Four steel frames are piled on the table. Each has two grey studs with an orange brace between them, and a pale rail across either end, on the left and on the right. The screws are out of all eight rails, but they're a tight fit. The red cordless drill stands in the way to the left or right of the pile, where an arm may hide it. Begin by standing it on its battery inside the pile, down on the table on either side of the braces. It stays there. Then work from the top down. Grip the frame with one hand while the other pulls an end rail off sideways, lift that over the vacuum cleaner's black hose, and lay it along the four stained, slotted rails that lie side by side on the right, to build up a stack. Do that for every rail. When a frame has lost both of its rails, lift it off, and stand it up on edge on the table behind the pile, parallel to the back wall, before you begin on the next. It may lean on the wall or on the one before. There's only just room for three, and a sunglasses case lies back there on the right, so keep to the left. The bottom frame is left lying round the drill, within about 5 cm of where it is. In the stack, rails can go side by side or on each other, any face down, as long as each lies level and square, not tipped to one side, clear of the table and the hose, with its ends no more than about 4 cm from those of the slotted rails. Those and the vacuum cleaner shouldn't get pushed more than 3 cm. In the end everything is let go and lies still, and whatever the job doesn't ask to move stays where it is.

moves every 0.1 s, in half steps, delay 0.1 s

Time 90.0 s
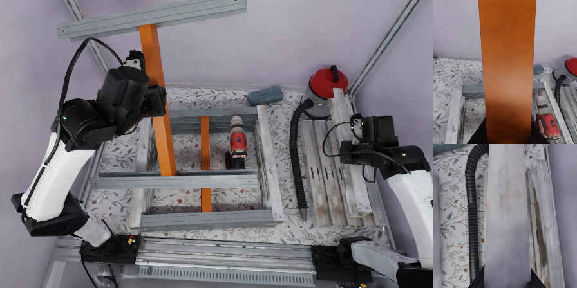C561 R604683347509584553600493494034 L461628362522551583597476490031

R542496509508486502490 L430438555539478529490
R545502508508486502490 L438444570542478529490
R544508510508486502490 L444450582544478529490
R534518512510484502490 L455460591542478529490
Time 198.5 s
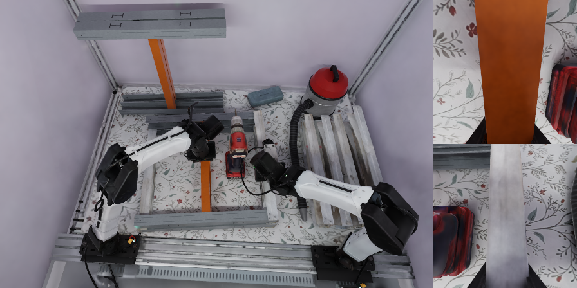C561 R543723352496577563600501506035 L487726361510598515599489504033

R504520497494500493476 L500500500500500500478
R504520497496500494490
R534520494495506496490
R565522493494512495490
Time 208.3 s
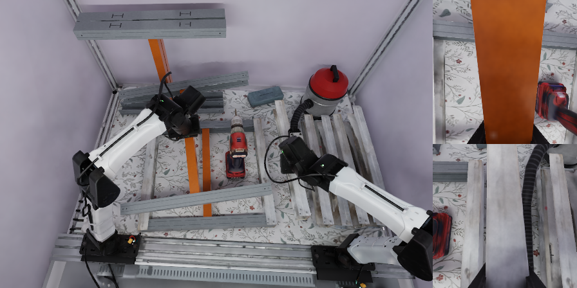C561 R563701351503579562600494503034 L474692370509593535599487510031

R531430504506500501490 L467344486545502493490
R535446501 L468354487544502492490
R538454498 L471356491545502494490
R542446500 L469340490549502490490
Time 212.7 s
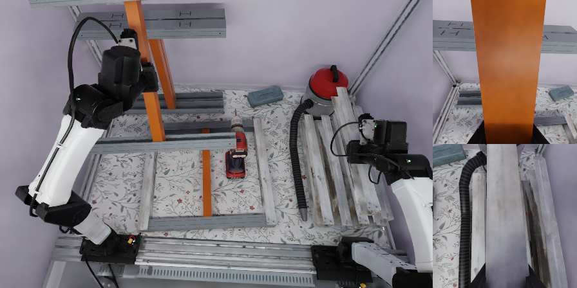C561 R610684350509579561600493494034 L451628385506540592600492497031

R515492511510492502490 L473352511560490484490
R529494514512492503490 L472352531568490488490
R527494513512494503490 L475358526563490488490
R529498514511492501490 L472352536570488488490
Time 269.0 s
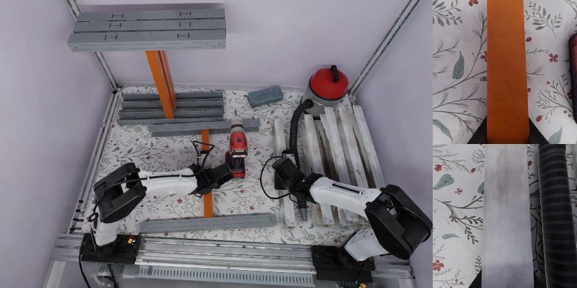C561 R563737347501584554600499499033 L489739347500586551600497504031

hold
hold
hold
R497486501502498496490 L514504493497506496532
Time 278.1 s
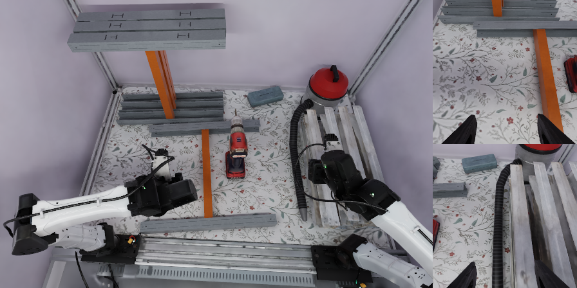C561 R582689341504566575600495499064 L459695330496571570600500506064

hold
hold
hold
hold
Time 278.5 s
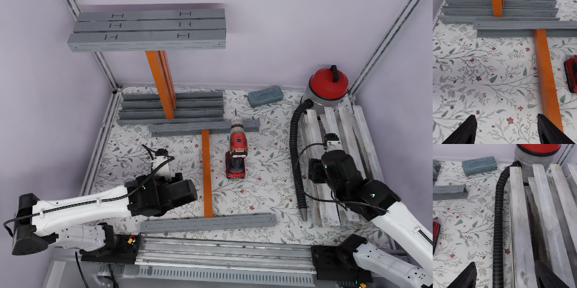C561 R582688341504565576600495499064 L459695330496571570600500506064

hold
hold
hold
hold
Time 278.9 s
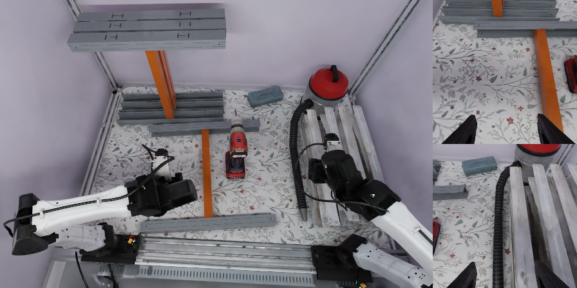C561 R582688341504565576600495499064 L459695330496571570600500506064

hold
hold
hold
hold
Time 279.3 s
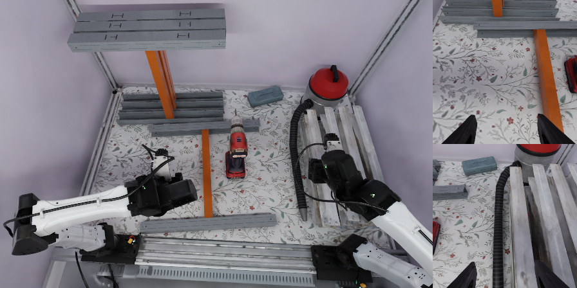C561 R582688341504565576600495499064 L459695330496571570600500506064

done
